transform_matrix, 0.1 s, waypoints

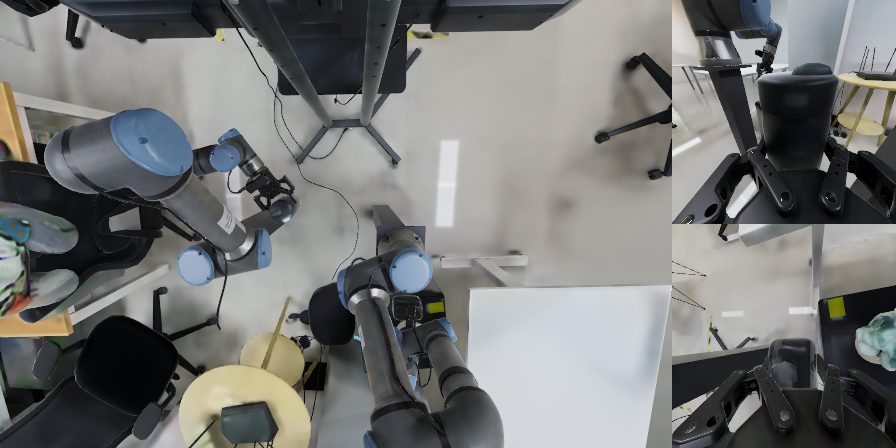R -279 -375 743, 30 -25 -92, -95 -7 -29, 66. L 125 105 770, -80 -53 -28, -56 83 2, 81. Camera 278 -151 1840, -19 7 -98, 0 -100 -7
right matrix: -0.009 -0.954 0.298 -0.279 -0.965 -0.070 -0.253 -0.375 0.262 -0.290 -0.920 0.743; gripper: 0.066
left matrix: -0.224 -0.556 -0.800 0.125 -0.172 0.831 -0.529 0.105 0.959 0.019 -0.281 0.770; gripper: 0.081

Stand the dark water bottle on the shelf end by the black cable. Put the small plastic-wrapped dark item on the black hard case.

right matrix: -0.384 -0.907 0.170 -0.367 -0.889 0.314 -0.333 -0.295 0.248 -0.279 -0.928 0.654; gripper: 0.027
left matrix: -0.198 -0.632 -0.749 0.252 -0.190 0.774 -0.604 0.155 0.962 0.023 -0.273 0.765; gripper: 0.041
